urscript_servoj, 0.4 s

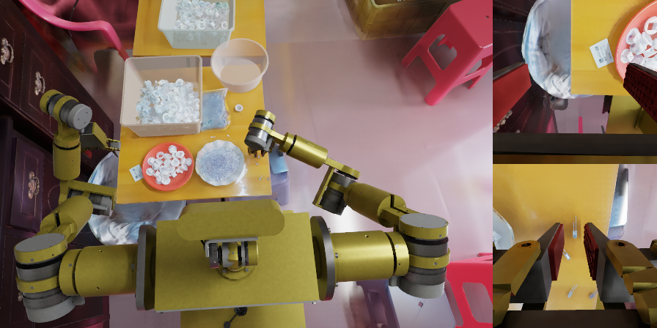R joints -60 104 -152 79 18 -103 -117, 434 -97 35, 6 1 -100, 6 -100 -1, 20. L joints -121 -83 107 -116 -25 144 -32, 402 446 182, -3 2 -100, 2 -100 -2, 83. Camera -41 -17 1286, 33 -2 -94, -6 -100 0
servoj([-1.0468, 1.8176, -2.6498, 1.3807, 0.3150, -1.7974, -2.0505]) # right
rq_move(194) # right
servoj([-2.1113, -1.4434, 1.8743, -2.0241, -0.4276, 2.5048, -0.5612]) # left
rq_move(0) # left

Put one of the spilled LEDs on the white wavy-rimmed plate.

servoj([-1.0513, 1.8168, -2.6484, 1.3738, 0.3124, -1.7910, -2.0536]) # right
rq_move(187) # right
servoj([-2.1181, -1.4443, 1.8741, -2.0201, -0.4296, 2.5077, -0.5613]) # left
